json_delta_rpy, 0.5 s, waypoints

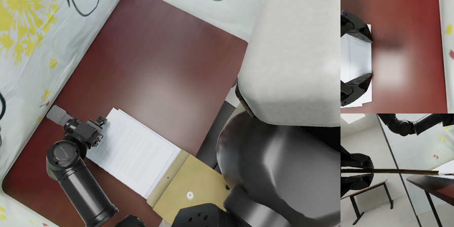R -61 132 103, 2 100 -1, -37 0 -93, 11. L 447 266 3, 21 0 -98, 4 -100 1, 81. Camera 158 168 920, 10 -14 -98, -81 -59 0

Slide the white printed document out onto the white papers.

{"right": {"position": {"x": 0.4, "y": -0.4, "z": -0.1}, "rotation": {"roll": 0.0, "pitch": 0.0, "yaw": -0.1}, "grip": 0.00}, "left": {"position": {"x": 1.2, "y": -0.2, "z": 10.7}, "rotation": {"roll": -0.1, "pitch": 0.2, "yaw": 0.0}}}
